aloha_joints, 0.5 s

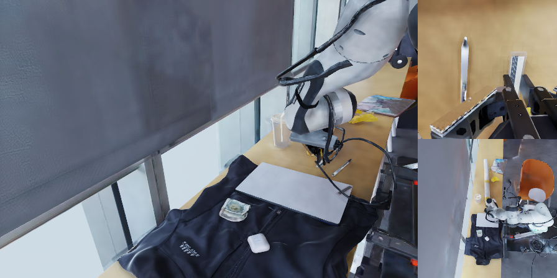R joints 21 73 -43 -99 58 149 43, 559 -286 21, -4 -26 -97, 100 -6 -2, 15. Camera 338 604 514, 58 -71 -41, -79 -60 -7
[0.368, 1.274, -0.751, -1.726, 1.014, 2.609, 0.749, 0.17]

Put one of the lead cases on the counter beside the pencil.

[0.343, 1.273, -0.732, -1.700, 1.037, 2.621, 0.706, 0.00]
